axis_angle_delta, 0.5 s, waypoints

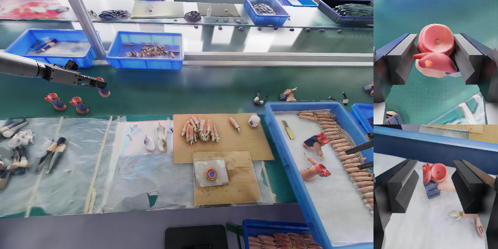R 330 -411 155, -12 67 -74, 99 17 -1, 34. L 703 436 110, 58 -34 -74, -48 -88 3, 36. Camera 205 115 563, 53 -6 -85, -5 -100 4

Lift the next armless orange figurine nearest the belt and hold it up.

right position: -0.2 0.0 -0.2; rotation: -0.01 0.99 0.13 0.4; gripper: 3.4
left position: 1.6 -8.6 0.3; rotation: -0.19 0.08 0.98 19.9; gripper: 0.0
